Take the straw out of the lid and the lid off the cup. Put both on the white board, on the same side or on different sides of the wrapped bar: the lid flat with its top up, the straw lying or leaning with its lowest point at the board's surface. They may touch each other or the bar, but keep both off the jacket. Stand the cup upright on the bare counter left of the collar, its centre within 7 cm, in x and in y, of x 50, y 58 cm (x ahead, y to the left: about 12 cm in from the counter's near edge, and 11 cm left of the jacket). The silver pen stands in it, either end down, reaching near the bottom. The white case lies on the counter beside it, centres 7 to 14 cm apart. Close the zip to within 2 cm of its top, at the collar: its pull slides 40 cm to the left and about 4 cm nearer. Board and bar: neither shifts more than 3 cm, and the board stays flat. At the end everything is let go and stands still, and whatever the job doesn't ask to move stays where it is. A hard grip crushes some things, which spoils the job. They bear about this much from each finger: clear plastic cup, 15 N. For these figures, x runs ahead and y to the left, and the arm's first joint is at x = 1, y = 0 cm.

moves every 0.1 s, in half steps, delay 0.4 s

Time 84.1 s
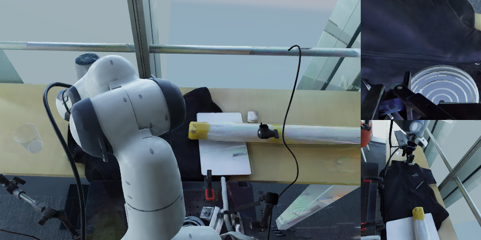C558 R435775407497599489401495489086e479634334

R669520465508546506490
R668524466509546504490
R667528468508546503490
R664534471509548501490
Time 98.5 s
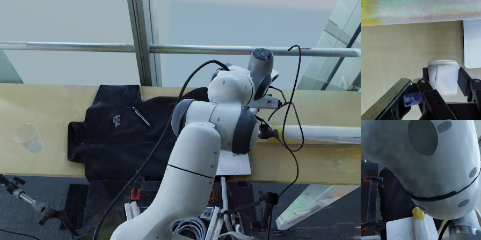C558 R579800448508600501401508509042e522678356

R301428431496458499490
R303446430498456499490
R304456431500454500490
R307464430502454501490
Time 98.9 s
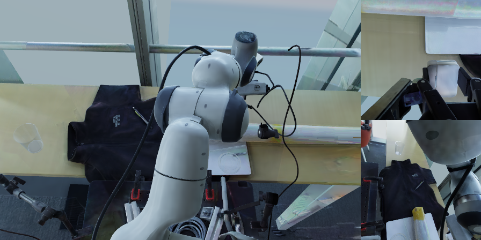C558 R559782449508600501400508495042e512660353

R309468432503454500490
R310474433503454500490
R312476434503454500490
R313482435504454501490
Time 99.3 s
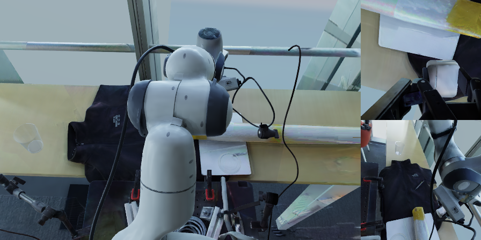C558 R528774443507600501404507474042e501645346

R316484439504454501490
R318488438504454501490
R317490440506454502490
R318494443506456502490
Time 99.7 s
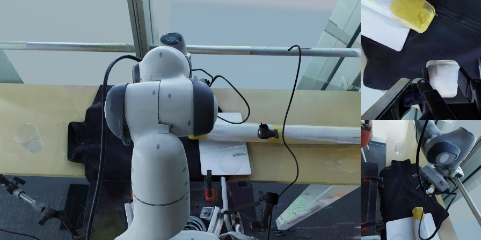C558 R497772436505600502412505452042e492637339

R318496443506456502490
R318500446506458502490
R319502448506460502490
R316510452505462503490
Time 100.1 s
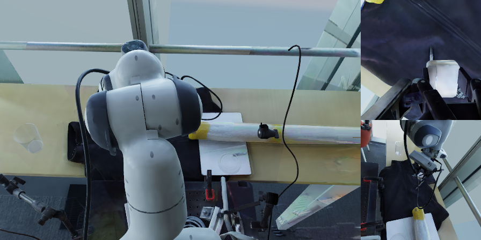C558 R467771428503600503425504434042e484634335

R316518456505464503490
R313532464505466503490
R310544471507466505490
R311566477507468505490
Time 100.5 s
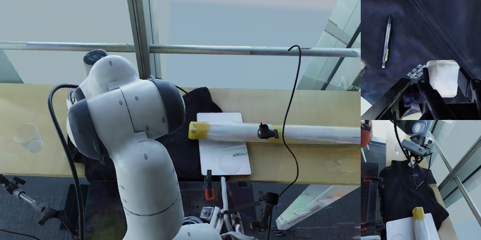C558 R437772418500600504442503419042e477633333

R313584481505470503490
R332610489505474503490
R346630497504476505490
R379638508504482505490
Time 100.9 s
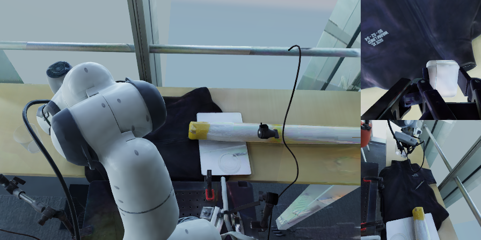C558 R409774409497600504459503409042e468637333

R404640515505488503490
R432622523505494503490
R450604526506496502490
R466576527506498502490
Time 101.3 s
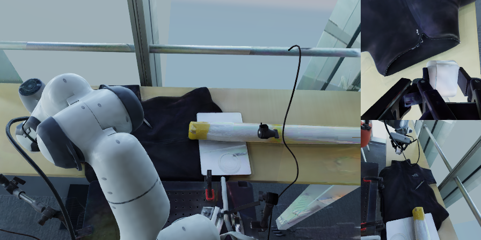C558 R386788403496600503474502403042e456650338

R474556526506500502490
R480540525506500502490
R484532523509500501490
R486522520509500501490
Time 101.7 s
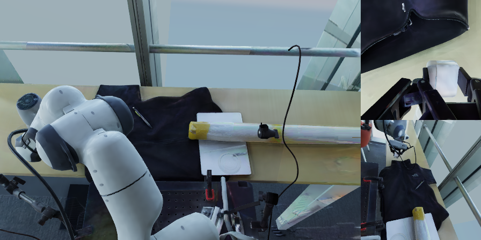C558 R377805402495600502478501402042e450664343

R489514516507500500490
R490510515507500500515
R491506516507500500515
R492506514507500500515
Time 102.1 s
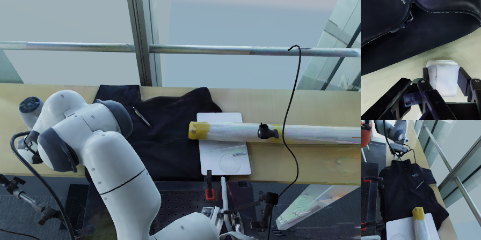C558 R376811403494600502478501402042e448670344

R494508513507500500510
R493508510
R495508507
R498504503
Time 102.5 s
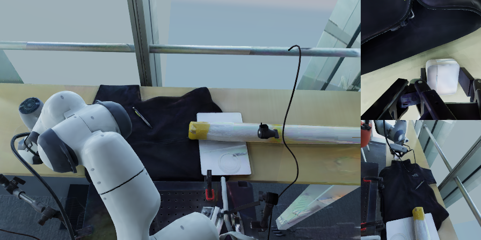C558 R375812404494600503479501402052e447671344

hold
hold
hold
hold
